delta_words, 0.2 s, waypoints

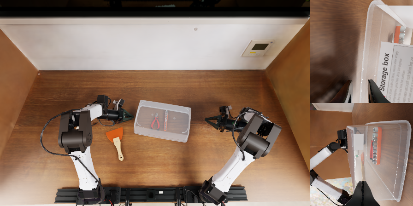R 283 793 321, -93 19 30, 19 98 -3, 0. L -135 879 370, 85 52 9, 52 -85 0, 18. Camera 896, 1 88 47, 100 -1 0

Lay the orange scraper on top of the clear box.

R right 0 L left 11 up 5 away 7 tipaway 1 ccw 1 tipleft 1 open 1
